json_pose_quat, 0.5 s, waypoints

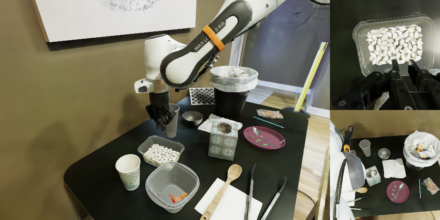R 637 209 179, 3 -2 -100, -99 -13 -3, 22. Camera 214 600 562, 63 -62 -47, -72 -70 -4
{"arm": {"position": [0.637, 0.209, 0.179], "rotation": [0.003, -0.751, 0.660, -0.019], "gripper": 0.022}}

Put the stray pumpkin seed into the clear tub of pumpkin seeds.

{"arm": {"position": [0.629, 0.209, 0.181], "rotation": [-0.003, -0.756, 0.654, 0.003]}}
